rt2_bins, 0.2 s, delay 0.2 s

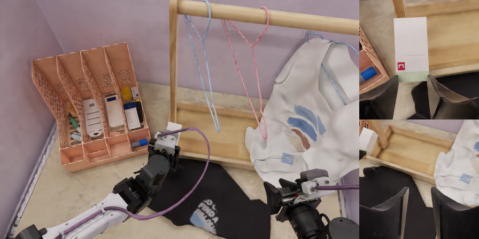R 321 -211 317, 89 34 -30, 35 -94 -1, 35. L 429 80 148, 92 -12 -38, -13 -99 -1, 41. Camera 144 3 912, 46 7 -88, 16 -99 1

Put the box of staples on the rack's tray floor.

0 128 128 128 128 128 128 150 145 115 124 129 130 121 255
